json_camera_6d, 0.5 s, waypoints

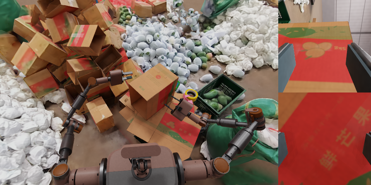R 218 60 1174, -82 -57 6, 55 -81 -19, 70. L -66 -134 1242, 94 -21 26, 10 -56 -82, 46. Camera 1940, -1 -57 -83
{"right": {"position": [0.218, 0.060, 1.174], "rotation": [-0.160, 0.122, -0.980, 0.554, -0.810, -0.191], "gripper": 0.070}, "left": {"position": [-0.066, -0.134, 1.242], "rotation": [-0.318, -0.804, 0.503, 0.102, -0.556, -0.825], "gripper": 0.046}}

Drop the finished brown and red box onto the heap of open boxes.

{"right": {"position": [0.218, 0.060, 1.174], "rotation": [-0.160, 0.122, -0.980, 0.555, -0.810, -0.191], "gripper": 0.070}, "left": {"position": [-0.114, -0.086, 1.155], "rotation": [-0.341, -0.794, 0.503, 0.032, -0.545, -0.838], "gripper": 0.046}}
